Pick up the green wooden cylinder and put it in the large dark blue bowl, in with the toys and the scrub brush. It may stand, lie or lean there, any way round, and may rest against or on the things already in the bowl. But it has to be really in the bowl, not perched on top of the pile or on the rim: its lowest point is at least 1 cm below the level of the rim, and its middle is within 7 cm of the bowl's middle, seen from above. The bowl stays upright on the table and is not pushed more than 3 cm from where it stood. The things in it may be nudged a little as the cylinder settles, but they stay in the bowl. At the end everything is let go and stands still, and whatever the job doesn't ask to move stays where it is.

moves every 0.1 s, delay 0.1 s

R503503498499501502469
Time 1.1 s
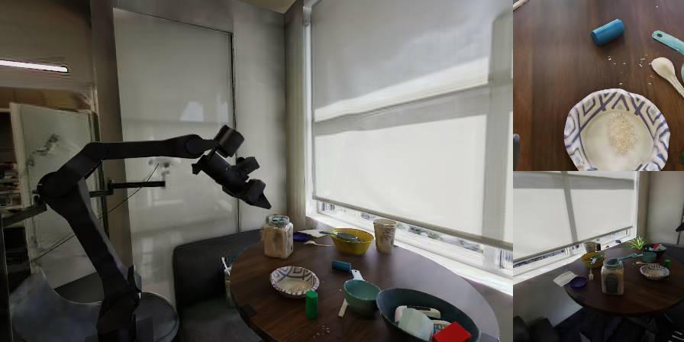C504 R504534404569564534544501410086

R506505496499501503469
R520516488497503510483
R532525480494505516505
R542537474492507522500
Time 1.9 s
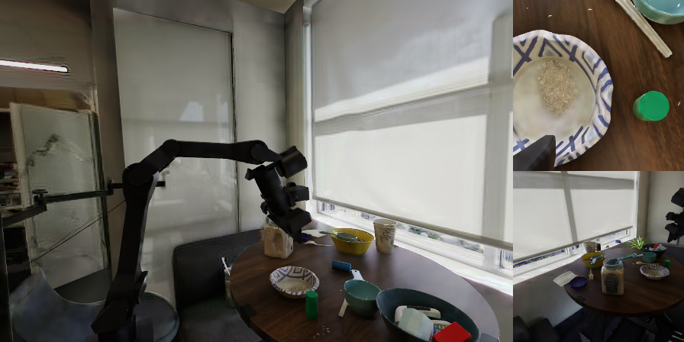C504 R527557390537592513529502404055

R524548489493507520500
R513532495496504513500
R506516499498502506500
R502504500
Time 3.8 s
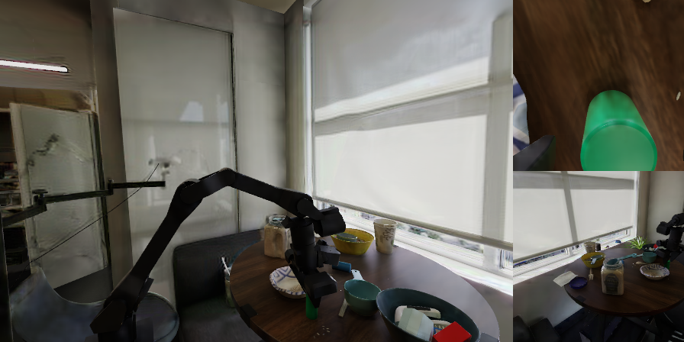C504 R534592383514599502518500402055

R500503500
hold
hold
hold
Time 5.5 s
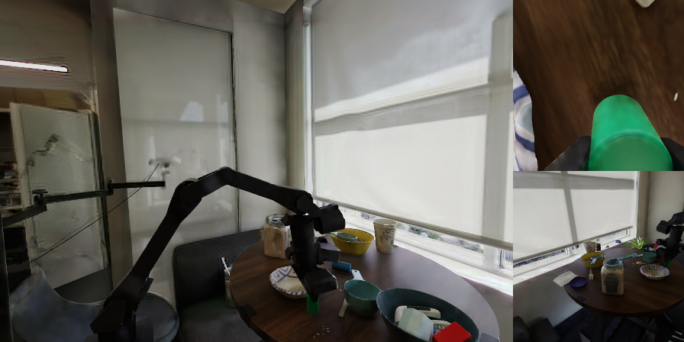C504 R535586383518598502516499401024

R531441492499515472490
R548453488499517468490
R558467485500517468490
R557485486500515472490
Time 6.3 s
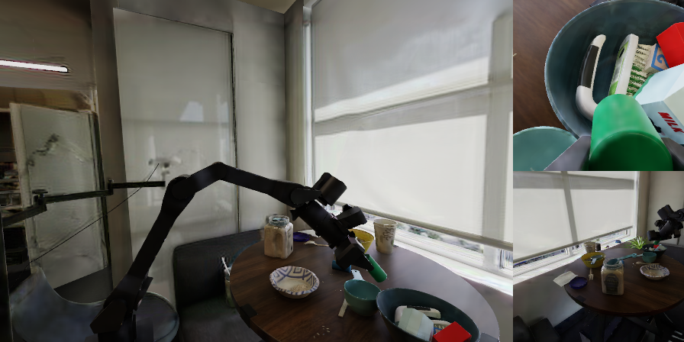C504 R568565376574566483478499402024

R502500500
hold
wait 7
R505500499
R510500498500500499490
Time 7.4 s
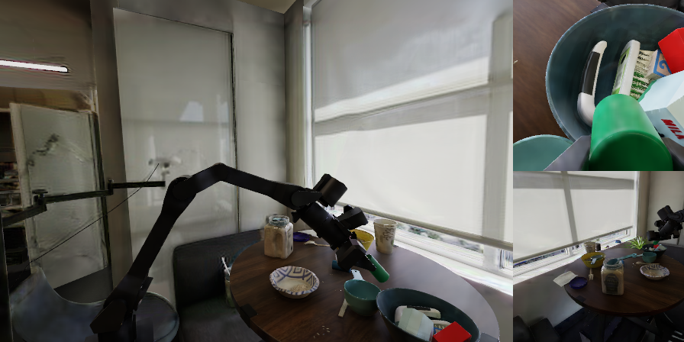C504 R569565376574565483477500403024

R526501493500501497490
R539501489499501495490
R546509487499501494490
R546517487499501493490
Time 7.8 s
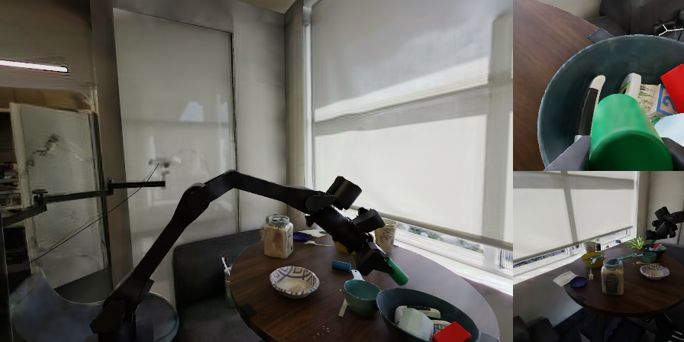C504 R580566373577561481476500403024

R535527491499501495490
R524534494
R514529498
R508524498
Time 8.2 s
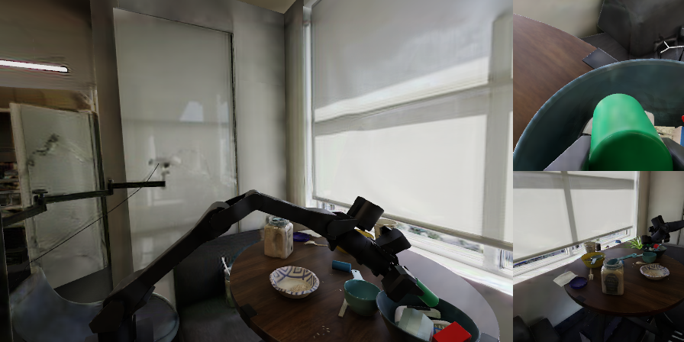C504 R593580370579557480476500403024

R504512498
R502505499
R500502501
hold
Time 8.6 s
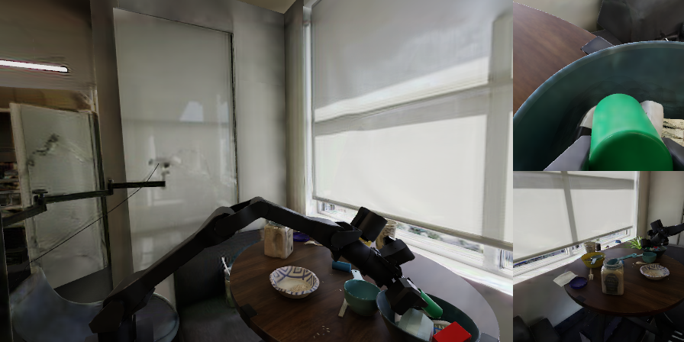C504 R594583369580557480475501403024

hold
hold
R500501500500500500523
R500501500500500500523
R500500500500500500521
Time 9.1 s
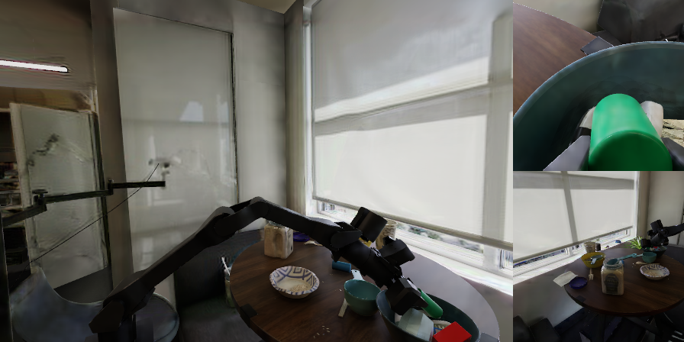C504 R594583369580557480475501403045

hold
hold
hold
R498497501
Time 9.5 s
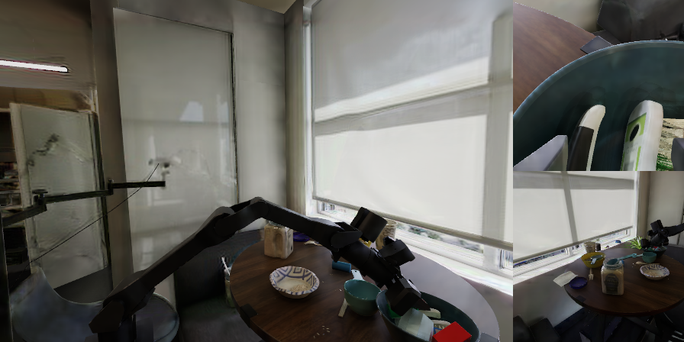C504 R594583369580557480475501403044

R497493501
R485482504
R474472506
R460470509501500502500
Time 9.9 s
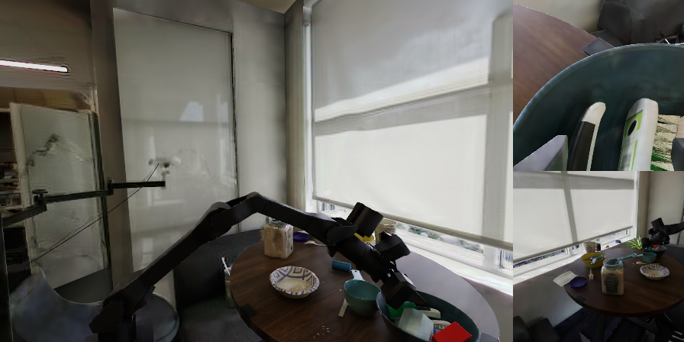C504 R590578370580557480476500403044

R452472512501499504500
R452479512501499504500
R457485511501499504500
R472493506
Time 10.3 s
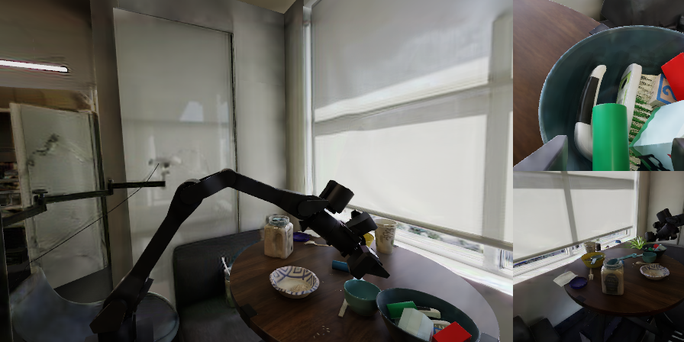C504 R573567374578560482477500403044

R485497503
R495499500
hold
hold
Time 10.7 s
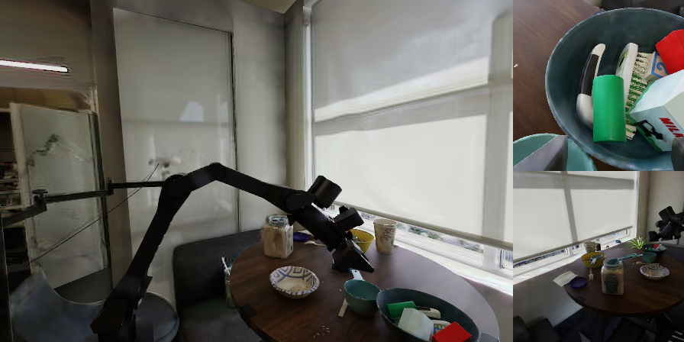C504 R567565376577562482477500403044

hold
hold
hold
hold
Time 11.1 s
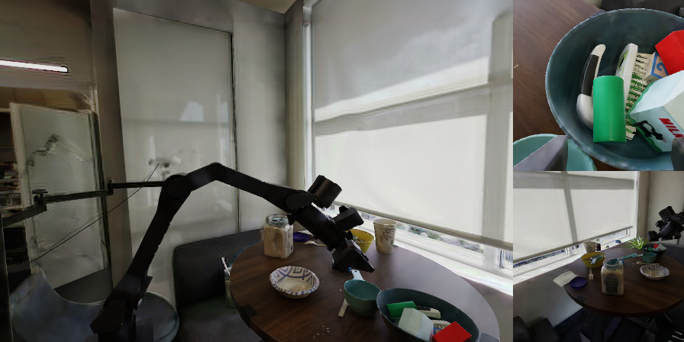C504 R567565376577562482477500403044

hold
hold
hold
hold
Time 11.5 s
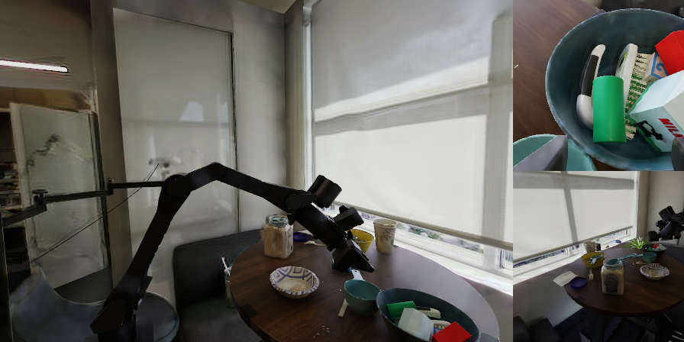C504 R567565376577562482477500403044

hold
hold
hold
hold
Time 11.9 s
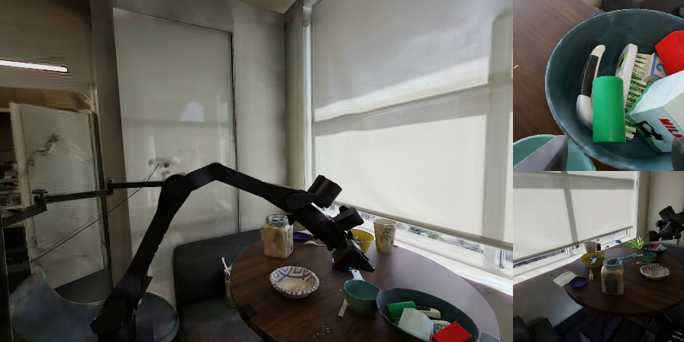C504 R567565375577562482477500403044

done
